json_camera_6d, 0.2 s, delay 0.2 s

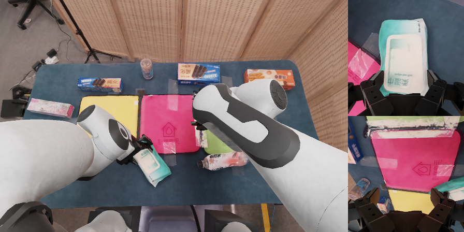R 75 -19 693, -47 9 88, -8 99 -14, 85. L -131 170 789, 39 54 74, -79 62 -3, 72. Camera 838, 1 -34 -94
{"right": {"position": [0.075, -0.019, 0.693], "rotation": [0.876, 0.140, 0.461, -0.083, 0.986, -0.142], "gripper": 0.085}, "left": {"position": [-0.131, 0.170, 0.789], "rotation": [0.474, 0.569, -0.672, -0.787, 0.616, -0.033], "gripper": 0.072}}

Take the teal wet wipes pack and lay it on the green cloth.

{"right": {"position": [0.075, -0.019, 0.693], "rotation": [0.876, 0.140, 0.461, -0.083, 0.986, -0.142], "gripper": 0.085}, "left": {"position": [-0.132, 0.166, 0.767], "rotation": [0.478, 0.564, -0.674, -0.789, 0.613, -0.047], "gripper": 0.033}}
